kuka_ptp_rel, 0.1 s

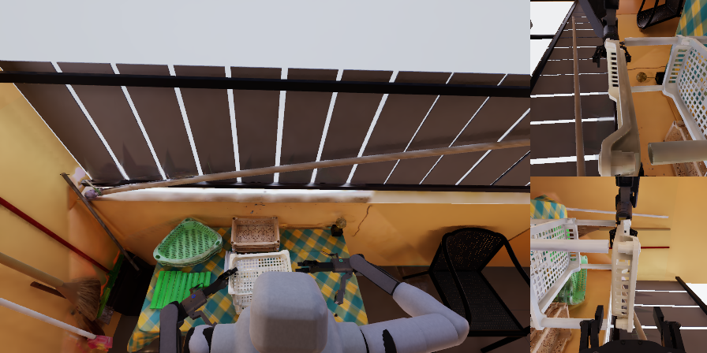R joints 34 74 -67 -103 -62 -51 -47, 287 -95 337, -2 100 0, 0 0 100, 63. L joints 44 16 -31 -123 64 -68 5, 265 176 333, 61 -79 -3, -1 2 -100, 35. Camera -74 72 1280, 68 -2 -73, -1 -100 2

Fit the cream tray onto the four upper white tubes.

R: PTP_REL {A1 0.05, A2 0.22, A3 0.05, A4 -0.19, A5 0.35, A6 0.00, A7 0.31}
R: GRIP(63.9)
L: PTP_REL {A1 0.17, A2 0.23, A3 0.02, A4 -0.10, A5 0.00, A6 0.23, A7 0.31}
L: GRIP(0.0)
